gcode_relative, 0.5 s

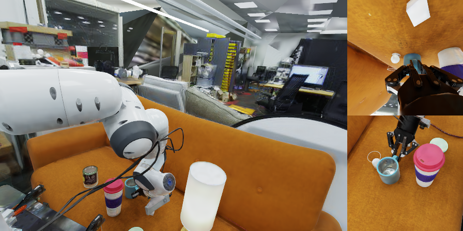R 575 -7 48, 29 64 -72, -91 42 1, 22. Camera -60 -426 791, 88 34 -34, 38 -92 8

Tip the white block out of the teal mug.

G91 G1 X0.2 Y0.7 Z0.1 A-0.2 B-0.3 C0.3 S0.0
